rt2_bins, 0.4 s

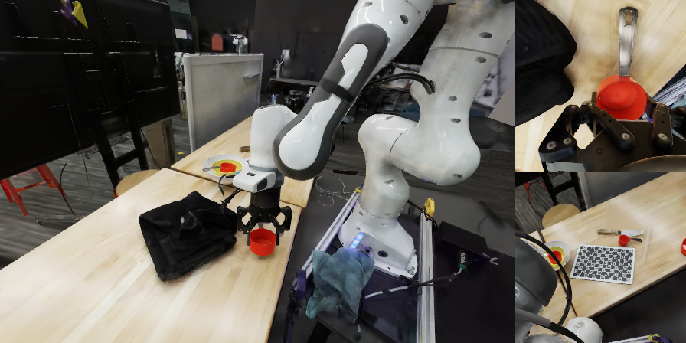R 211 266 30, -18 19 -96, -76 -65 1, 72. Camera 32 588 474, 48 -71 -52, -80 -60 8

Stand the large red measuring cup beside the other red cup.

0 128 128 129 128 129 128 5
